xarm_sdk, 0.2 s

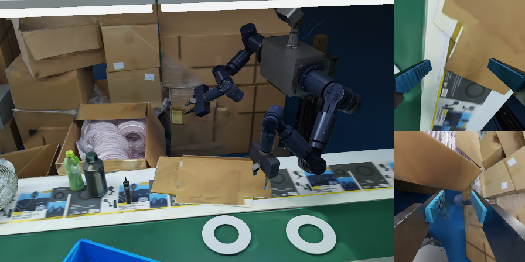R 564 -204 136, 46 -61 -64, -29 -79 54, 43. L 466 422 88, 2 -2 -100, 1 -100 2, 91. Base. Camera 1216 1449 1201, -33 -76 -56, -92 39 0
right.set_servo_cartesian([563.7, -204.5, 135.7, 140.1, -32.9, 4.3])
right.set_gripper_position(394)
left.set_servo_cartesian([466.1, 421.7, 87.9, 178.6, -1.2, 0.9])
left.set_gripper_position(845)
base.move(0.0, 0.0, 0.0)

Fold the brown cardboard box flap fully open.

right.set_servo_cartesian([563.6, -204.3, 135.7, 140.2, -32.9, 4.4])
right.set_gripper_position(388)
left.set_servo_cartesian([466.0, 422.0, 87.8, 178.6, -1.2, 0.9])
base.move(9.5, -2.4, 0.0)
